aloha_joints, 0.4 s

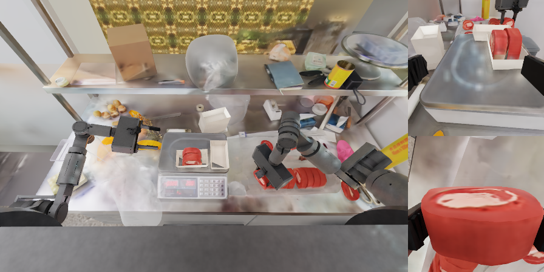R joints 136 -63 -135 -103 51 122 -48, 368 -263 98, 0 -1 -100, 90 44 0, 68. L joints 67 68 79 73 -80 -91 -100, 522 215 194, 4 -95 -31, -100 -4 0, 96. Torso joints 147. Base. Camera 62 1 851, 58 0 -81, 0 -100 0
[1.170, 1.180, 1.385, 1.269, -1.404, -1.591, -1.752, 1.00, 2.375, -1.104, -2.360, -1.796, 0.882, 2.126, -0.836, 0.71, 0.147, 0.000, 0.000, 0.000]

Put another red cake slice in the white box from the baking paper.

[1.170, 1.180, 1.385, 1.269, -1.404, -1.591, -1.752, 1.00, 2.506, -1.291, -2.286, -1.656, 0.822, 2.274, -0.703, 0.70, 0.147, 0.000, 0.000, 0.000]
